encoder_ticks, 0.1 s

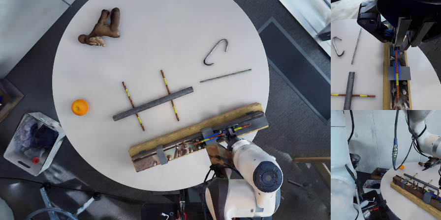R joints -13 9 13 -129 -3 138 71, 536 4 228, 0 1 -100, -94 -35 -1, 21. Camera 757 231 1100, -13 1 -99, 1 -100 -1
1897,2147,2200,575,2017,3623,2856,21

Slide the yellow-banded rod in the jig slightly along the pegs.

1929,2166,2212,535,1996,3680,2915,21
